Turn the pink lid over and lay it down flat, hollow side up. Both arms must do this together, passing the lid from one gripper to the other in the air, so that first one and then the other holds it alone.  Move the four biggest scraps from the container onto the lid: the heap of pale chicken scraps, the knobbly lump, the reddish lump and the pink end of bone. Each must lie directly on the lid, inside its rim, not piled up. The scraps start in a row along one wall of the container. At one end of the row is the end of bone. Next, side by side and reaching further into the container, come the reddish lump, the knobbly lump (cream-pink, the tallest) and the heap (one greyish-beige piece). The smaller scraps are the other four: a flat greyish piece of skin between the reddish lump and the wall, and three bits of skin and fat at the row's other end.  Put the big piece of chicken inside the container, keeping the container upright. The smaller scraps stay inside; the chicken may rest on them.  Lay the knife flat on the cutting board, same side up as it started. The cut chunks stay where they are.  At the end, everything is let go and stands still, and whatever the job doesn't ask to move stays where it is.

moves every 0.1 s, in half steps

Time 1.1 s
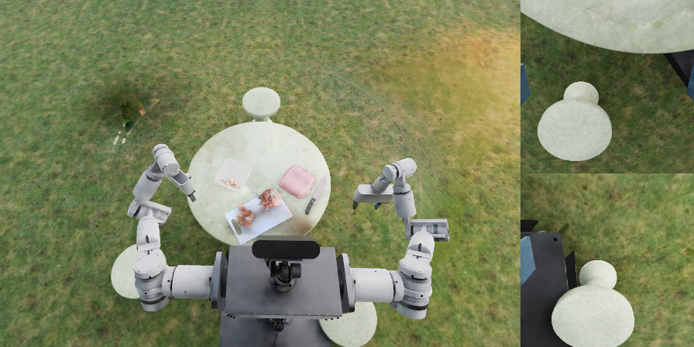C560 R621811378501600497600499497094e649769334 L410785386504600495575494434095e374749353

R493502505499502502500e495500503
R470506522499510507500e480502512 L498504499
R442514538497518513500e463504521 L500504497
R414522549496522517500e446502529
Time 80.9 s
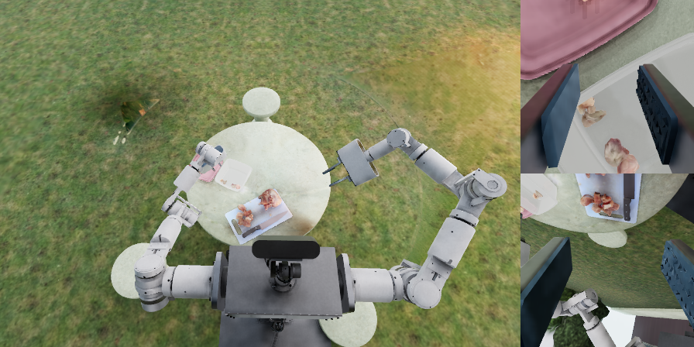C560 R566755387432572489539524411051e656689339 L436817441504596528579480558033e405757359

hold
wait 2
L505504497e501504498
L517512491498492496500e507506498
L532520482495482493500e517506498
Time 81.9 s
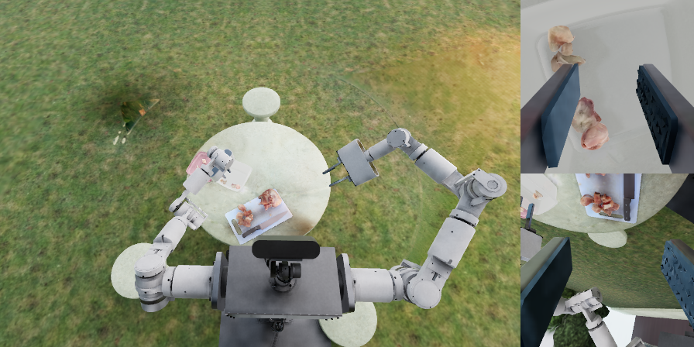C560 R566755387432572489539524411051e656689339 L450824433505598521559480579033e412759359

L560530461489470494500e532510495
L554528461489470494500e529510495
L546522465493474497500e525508494
L534516473494482498500e519508495
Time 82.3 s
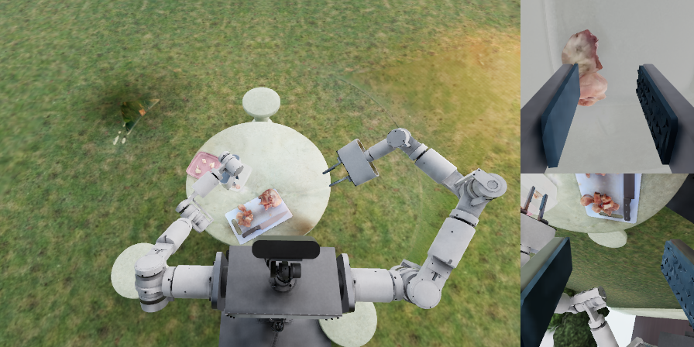C560 R566755387432572489539524411051e656689339 L461830425505599515540484590033e418761358

L520510485497490498500e511504496
L507504495e501502498
hold
hold
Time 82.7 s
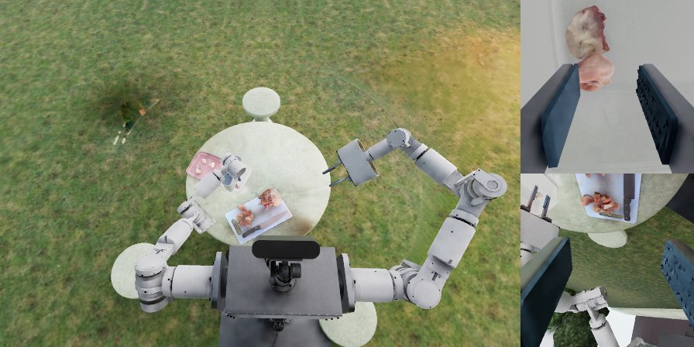C560 R566755387432572489539524411051e656689339 L463831423505599514537485592033e420761358

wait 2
L502506494
L502512488
L502518491499498502500
L500518497
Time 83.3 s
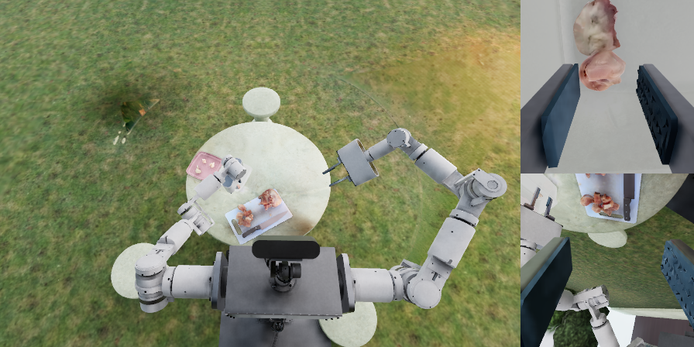C560 R566755387432572489539524411051e656689339 L463834422505599513536486592033e420763357

L500510500
L500510500
L502512501e492496504
L502508501e491494505
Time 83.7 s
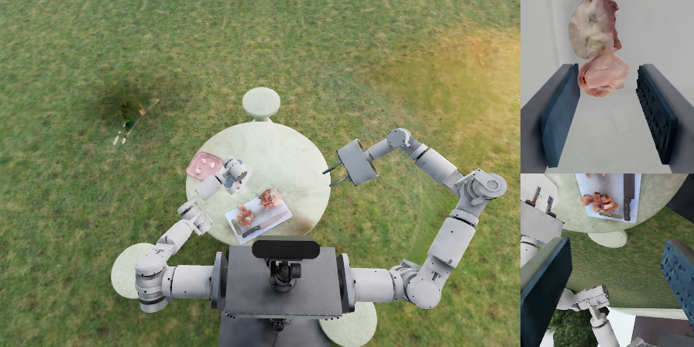C560 R566755387432572489539524411051e656689339 L464836422505599514537486592033e420763357

L502506501
L499510502
L500508500
hold
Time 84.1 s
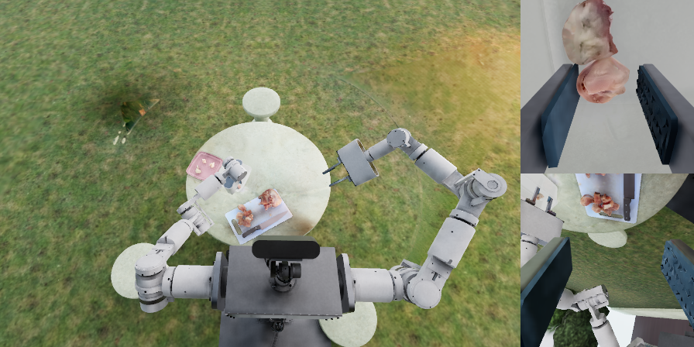C560 R566755387432572489539524411051e656689339 L464837422505599514536485592033e419763357

hold
L500500500500500500494
L500500500500500500494
L500500500500500500489
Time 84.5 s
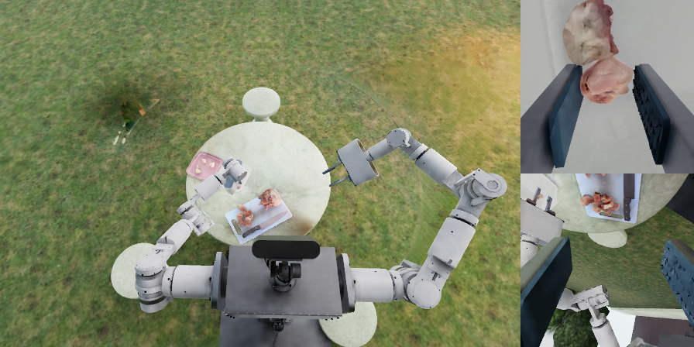C560 R566755387432572489539524411051e656689339 L464837422505599514536485592027e419763357

L500500500500500500489
L500500500500500500489
L500500500500500500489
L500500500500500500494
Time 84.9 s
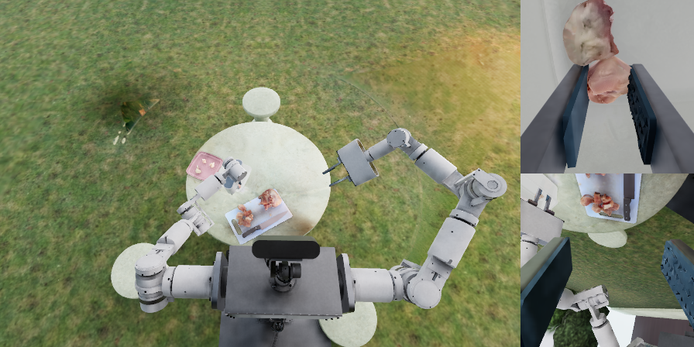C560 R566755387432572489539524411051e656689339 L464837422505599514536485592021e419763357

L499500502500500500494
L500488500500500500494
L501478498500500500504
L500476497
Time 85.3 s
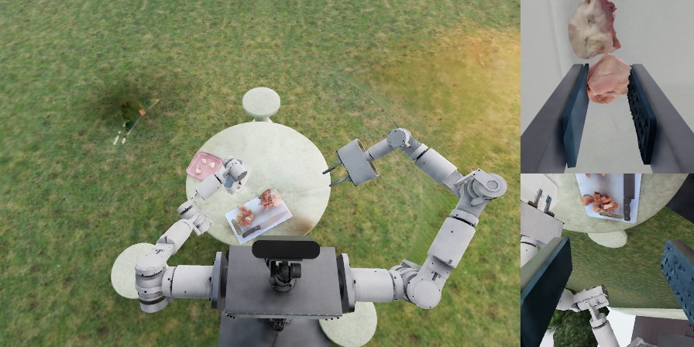C560 R566755387432572489539524411051e656689339 L464835421505599513537486592021e419762357

L498474499
L500486500e488490506
Le491494505
hold
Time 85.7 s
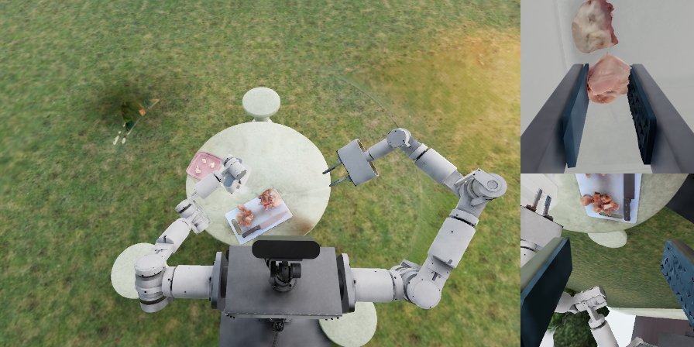C560 R566755387432572489539524411051e656689339 L464833421505599513537486592021e417760358

hold
hold
L447466537507488498500e467490507
L348398596517466495500e412466514
L328382600519464495500e405458513
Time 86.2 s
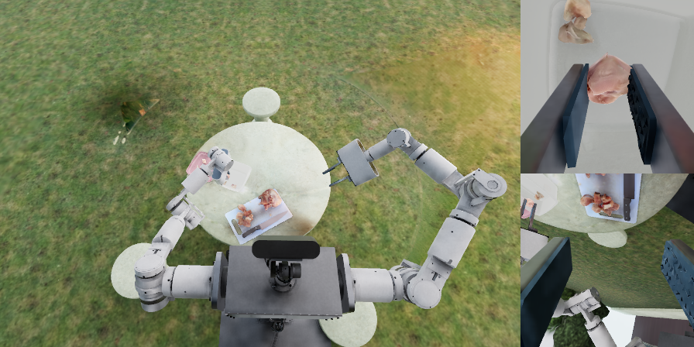C560 R566755387432572489539524411051e656689339 L444819434505598521522478595021e409757360

L410438548510482498500e451478504
L482488506
hold
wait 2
L479522514504494498500e489512494
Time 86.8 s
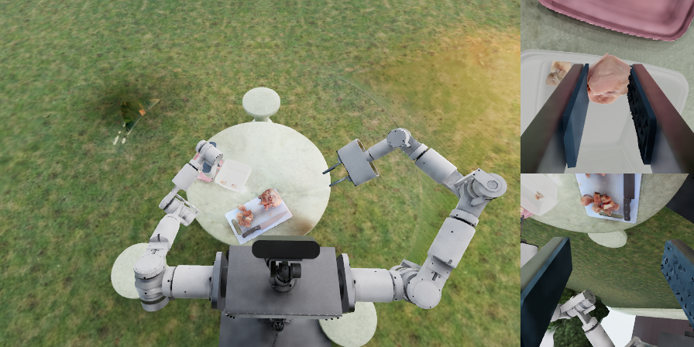C560 R566755387432572489539524411051e656689339 L438815438505597525517475595021e402755360

L426570541510484498500e468532479
L382602552513480500500e455542469
L397582536512484502500e463534473
L453534514506492502500e483516486
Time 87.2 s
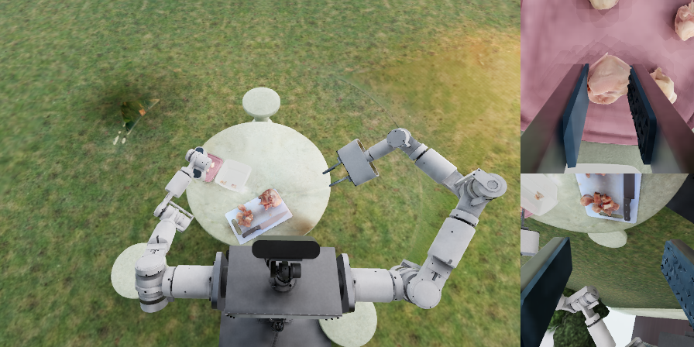C560 R566755387432572489539524411051e656689339 L418832445501595532505468595021e396761355

L489506501
hold
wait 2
L502508497
L505516494498502499500
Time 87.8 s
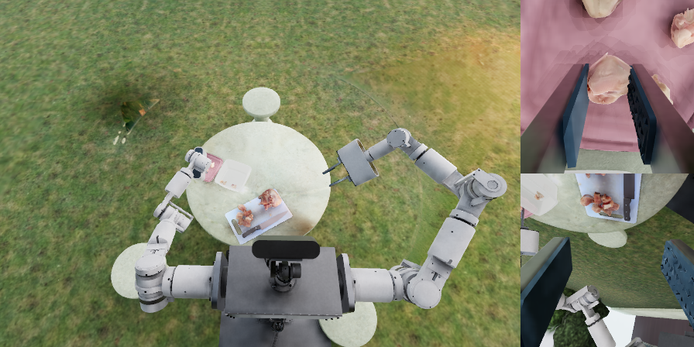C560 R566755387432572489539524411051e656689339 L418832446501595533505467594021e395762355

L504516495
L501516496497500500500
L500514497
L500512500
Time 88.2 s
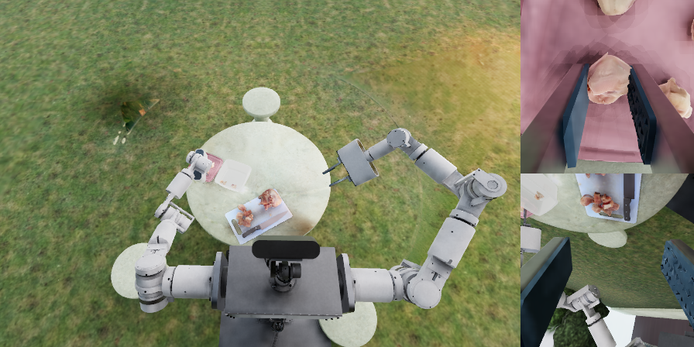C560 R566755387432572489539524411051e656689339 L418836445501595531505469595021e396763355

L500508500500500500514
L500502500500500500513
L500500500500500500507
hold
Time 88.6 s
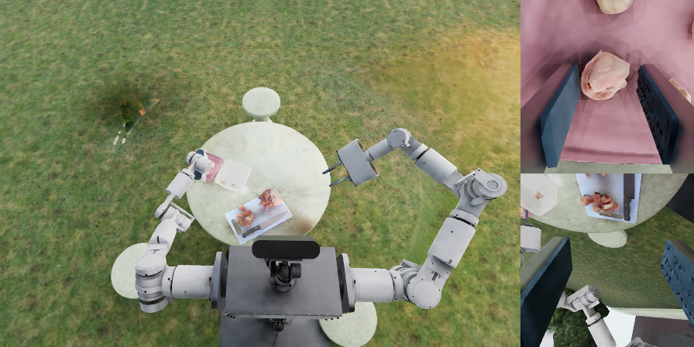C560 R566755387432572489539524411051e656689339 L418836445501595531505469595034e396763355

hold
hold
L500492500
L500484500
L500480500
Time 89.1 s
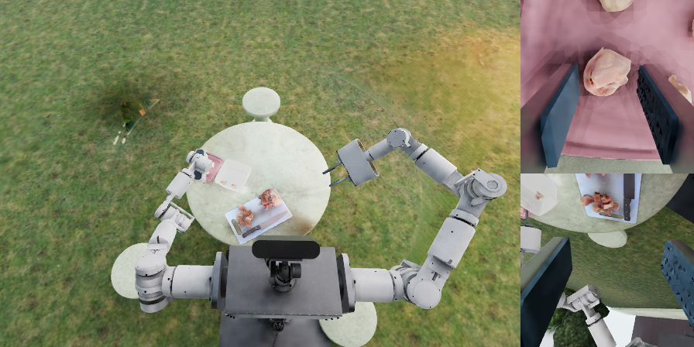C560 R566755387432572489539524411051e656689339 L418835444501595531506469595034e396762355

L500480500
L500482500
L500482500
L500482500500500500527
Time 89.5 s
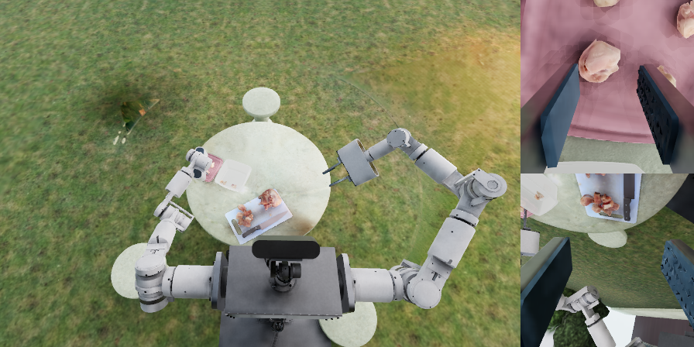C560 R566755387432572489539524411051e656689339 L419831444501595531506469595039e396761356

L500484500500500500527
L500484500500500500540
L500484500500500500536
L499492502500500500524
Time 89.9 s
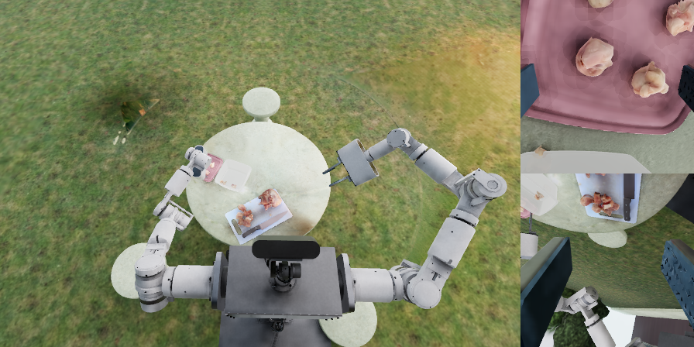C560 R566755387432572489539524411051e656689339 L419828444501595531506469595088e395760356

L499498502500500500510
hold
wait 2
L529470495498502499500e509490507
L591406483497510495500e528466522
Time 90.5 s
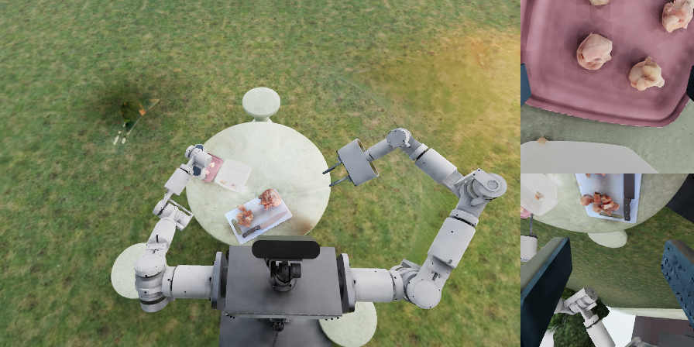C560 R566755387432572489539524411051e656689339 L423822443502595530507470595093e396758357

L627358469497516495500e541446532
L597380468498514499500e534454527
L538448487500506500500e514480511
L507492498
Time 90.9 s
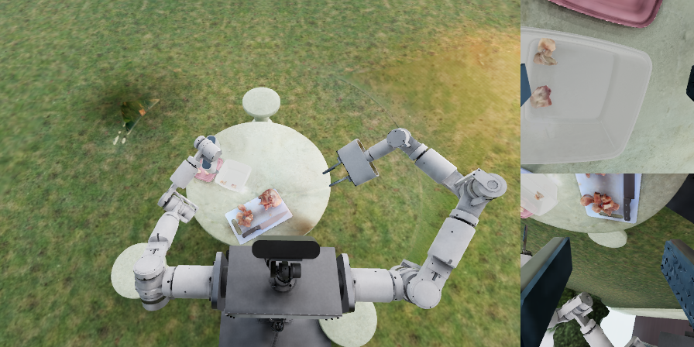C560 R566755387432572489539524411051e656689339 L440803439507596529514471595093e403751362

hold
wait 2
L542522485500506500500e518512497
L654568442497522498500e567542490
L774604376492538491500e622566475
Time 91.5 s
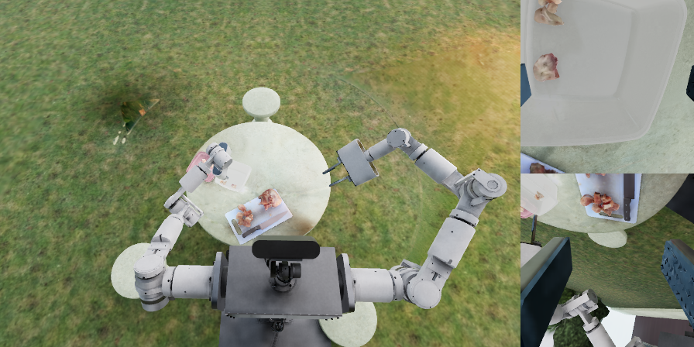C560 R566755387432572489539524411051e656689339 L461813430510596526523472593093e411756360

L686566408495526493500e585542481
L693550383495528491500e588540470
L748546337495534483500e613546455
L697528356495530483500e587534459
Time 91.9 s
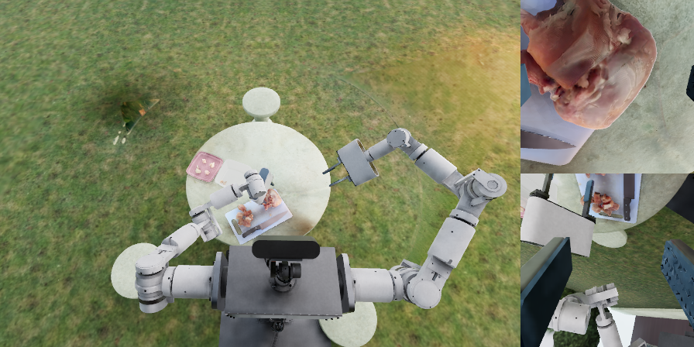C560 R566755387432572489539524411051e656689339 L509824401525595518541473587093e432765353

L575506442498512493500e534512483
L513500490
hold
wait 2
L495508503
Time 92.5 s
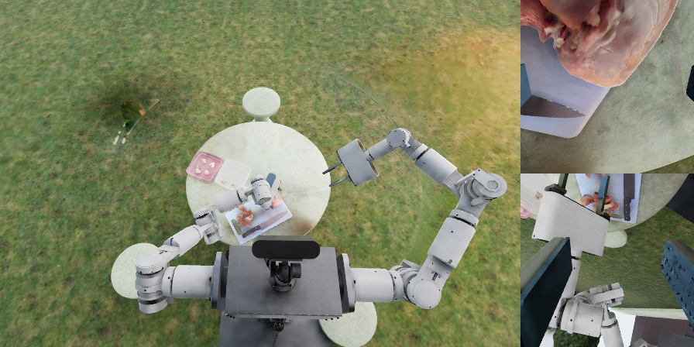C560 R566755387432572489539524411051e656689339 L514824397527595517543472586093e435767352

L491516505
L492518507
L493518505
L499518504e507514488
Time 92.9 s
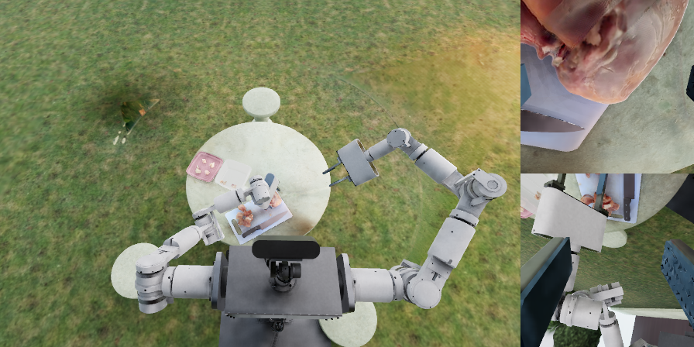C560 R566755387432572489539524411051e656689339 L512828399527595517543472586093e434768351

L502518504e511514486
L505518504
L506518502
L503512502
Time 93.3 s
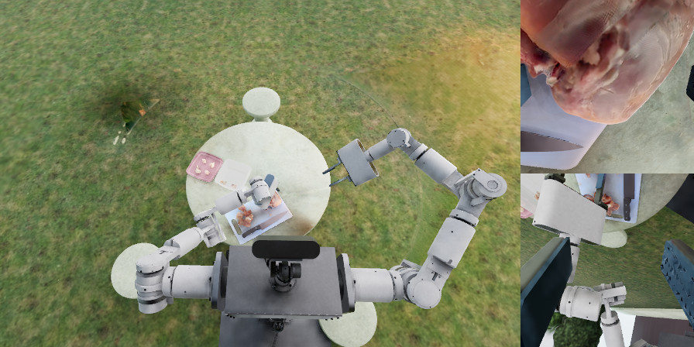C560 R566755387432572489539524411051e656689339 L512832400527595517543472586093e436770349

L504508501
L504512501
L506514502
L509516502
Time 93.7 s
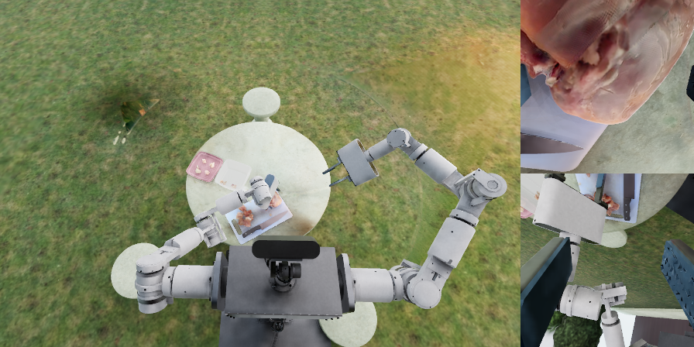C560 R566755387432572489539524411051e656689339 L513832400527595517543472586094e436770349

L507514503500498500460
L500500500500500500460
L500500500500500500460
L499506504500498500460
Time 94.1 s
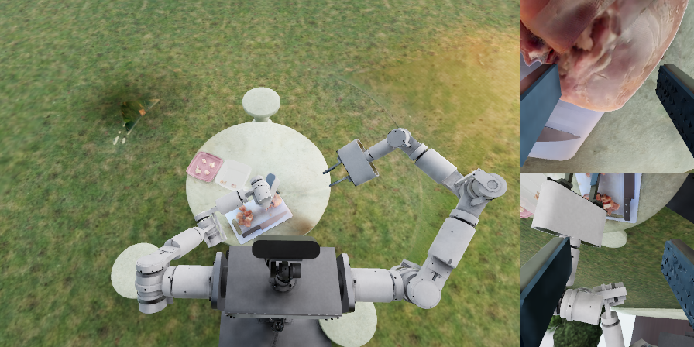C560 R566755387432572489539524411051e656689339 L514830400527595518543471586050e436769350

L498498499500500500460
L500498500500500500460
L499502502500500500470
L500500500500500500483
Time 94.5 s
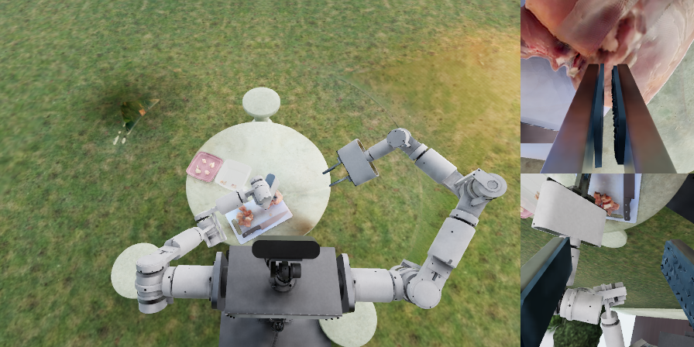C560 R566755387432572489539524411051e656689339 L514830400527595518543472586002e436769350

hold
hold
hold
L500492500500500500526
L500484500500500500526
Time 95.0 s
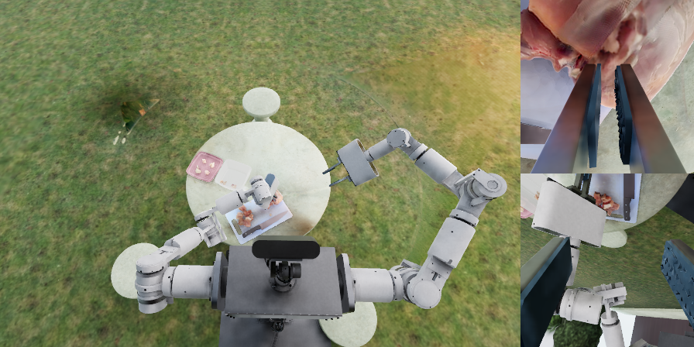C560 R566755387432572489539524411051e656689339 L513829400527595518543472586014e437769350

L503484502497498500540
L507488503494496501528
L507490503493494499537
L509490505493494499525
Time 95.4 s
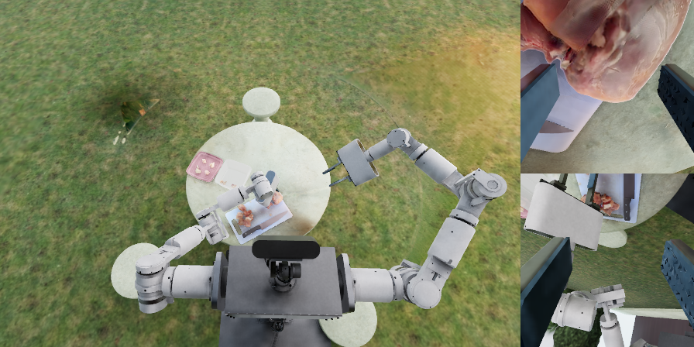C560 R566755387432572489539524411051e656689339 L514827401526595515540475588065e439766351

L508492506493494499535
L509492505493494499523
L506494502496496499512
L503496500e498490506
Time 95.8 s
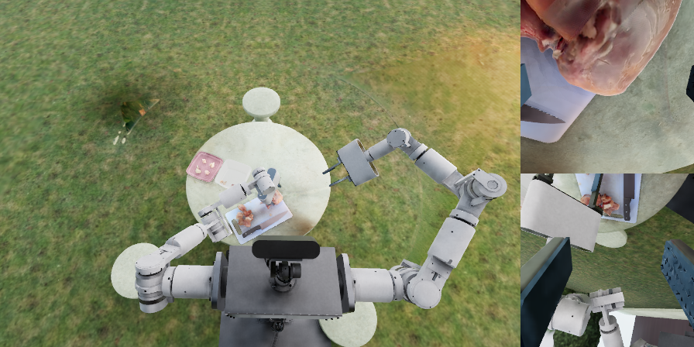C560 R566755387432572489539524411051e656689339 L516825402526596512537479590093e441762352

Le495492506
hold
hold
hold
L503508500
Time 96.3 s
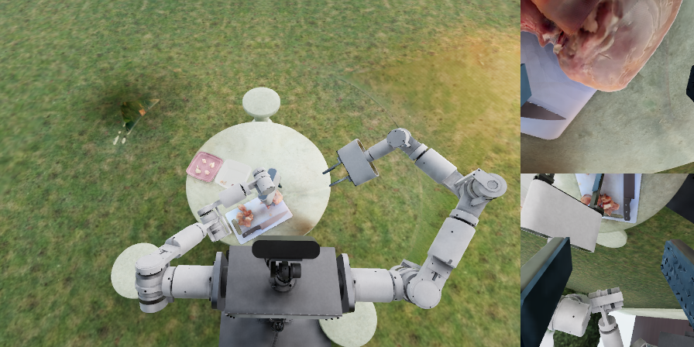C560 R566755387432572489539524411051e656689339 L516825402527596512537478590093e441762353

L506516499499500502500
L506520499
L506518499
L504518501
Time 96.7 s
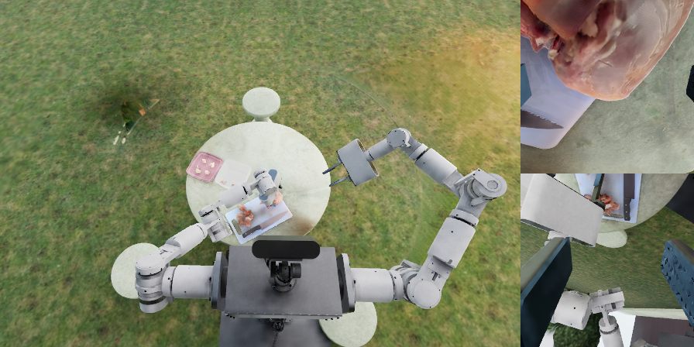C560 R566755387432572489539524411051e656689339 L517829402526596511536479591093e442762352

L504518501
L504518501
L504518501
L504516501
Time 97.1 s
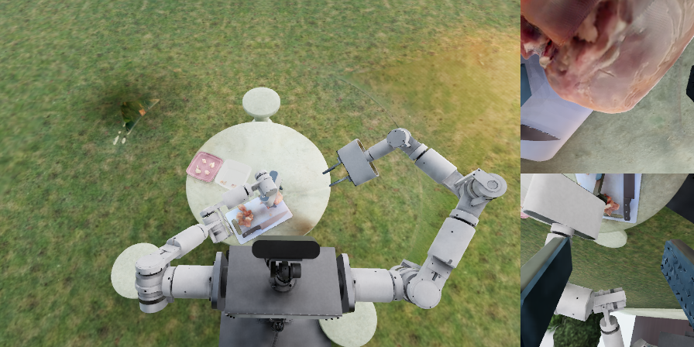C560 R566755387432572489539524411051e656689339 L518833402526596511536479591093e443762351

L503512502
L503512502
L504512501
L502506501500500500460
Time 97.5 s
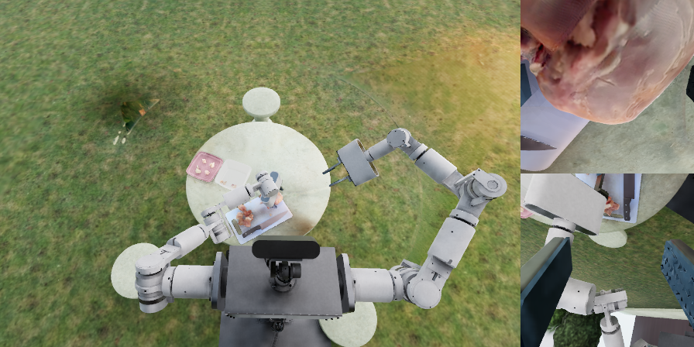C560 R566755387432572489539524411051e656689339 L518835402526596511537479591088e444762351

L500500500500500500460
L498504496499500502460
L498500499500500500460
L500500500500500500460
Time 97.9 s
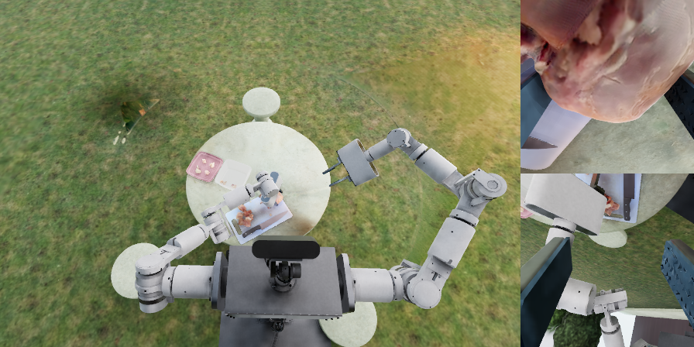C560 R566755387432572489539524411051e656689339 L518835402526596511537480591065e444762351

L500500500500500500460
L500498500500500500460
L500492500
L500484500
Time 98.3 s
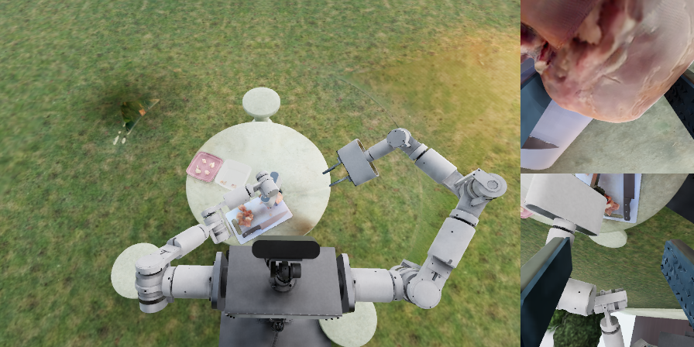C560 R566755387432572489539524411051e656689339 L518835402525596511537480591065e444762351

L499482502
L500480500
L500480500
L502480501
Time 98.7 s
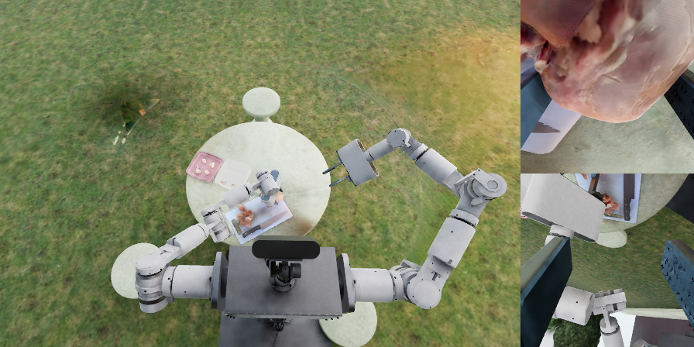C560 R566755387432572489539524411051e656689339 L518830402525596511537480591065e444761352

L502488501
hold
hold
hold
L450466537502492501490e471490517
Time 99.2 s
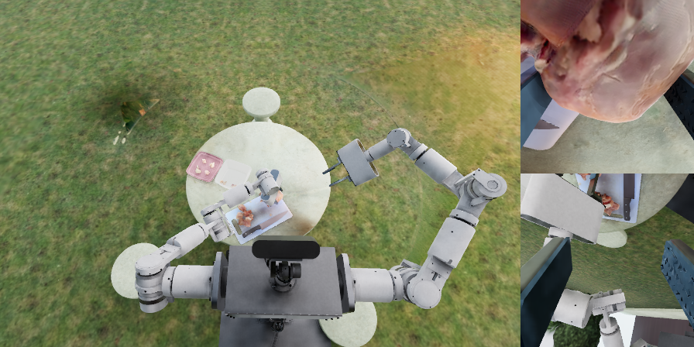C560 R566755387432572489539524411051e656689339 L517828403525596511536480591065e443759353

L356392603503478502490e416462548
L336374612504476501490e406452550
L414434557503488500490e450474524
L484486510
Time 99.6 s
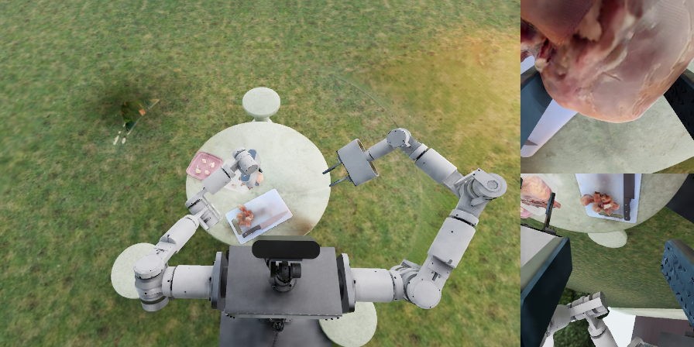C560 R566755387432572489539524411051e656689339 L493810420523596516525478594065e430753360

hold
hold
hold
L448514533503492500490e470508502
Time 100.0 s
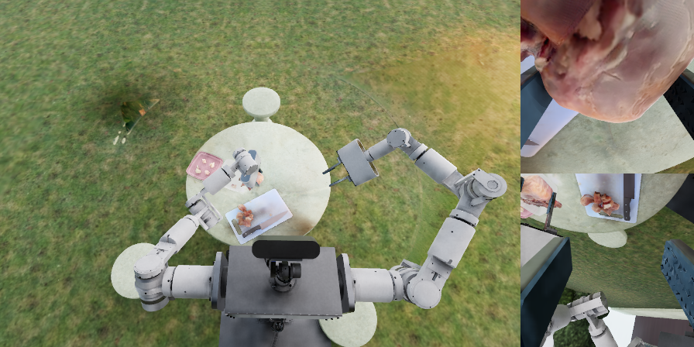C560 R566755387432572489539524411051e656689339 L492811420523596517524478594065e428754360

L348540588507478498490e412524501
L317542597508476499490e399524498
L408520544504488501490e453510498
L484504507
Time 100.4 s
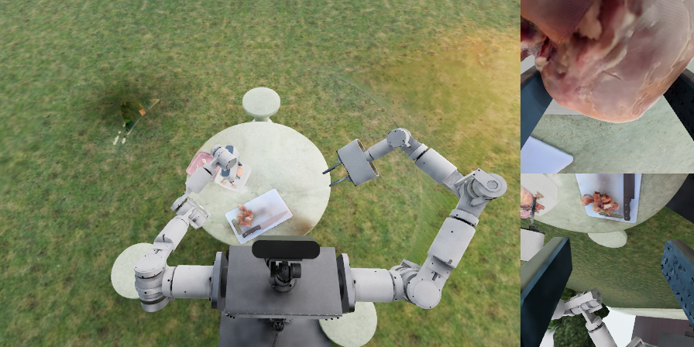C560 R566755387432572489539524411051e656689339 L466817434521595523513474596064e414757360

hold
hold
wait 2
L506508502500500503490
L509516505502500507490
